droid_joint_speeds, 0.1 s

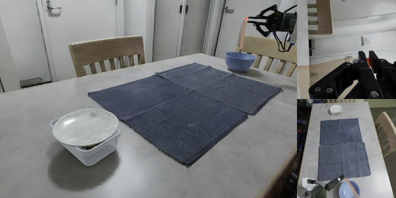R joints -90 59 46 -89 60 115 -37, 595 -431 253, 85 53 0, 5 -7 100, 13. Camera 188 513 314, 66 -59 -46, -65 -76 5

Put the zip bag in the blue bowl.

[0.02, 0.08, -0.04, 0.16, -0.05, -0.09, 0.04, 1.00]
